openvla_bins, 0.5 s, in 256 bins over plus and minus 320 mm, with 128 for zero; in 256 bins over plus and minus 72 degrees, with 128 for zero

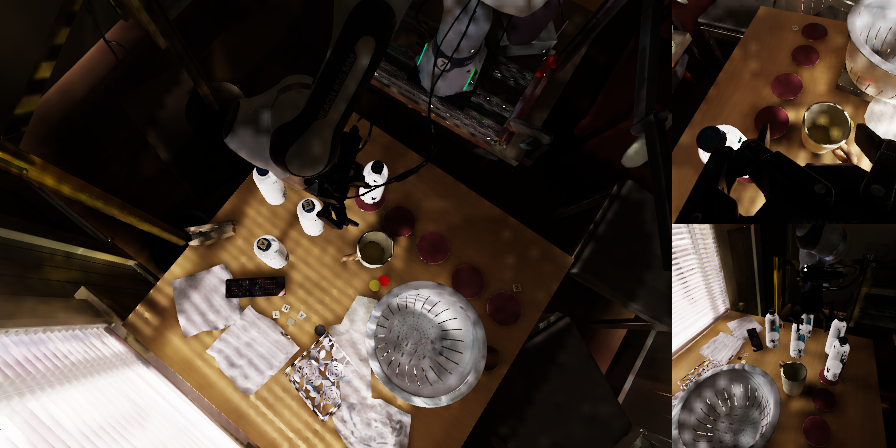R 60 -39 799, 68 38 63, -33 92 -21, 88. Camera 1009, -1 -23 -97

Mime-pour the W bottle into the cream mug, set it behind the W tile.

75 103 130 125 131 149 254
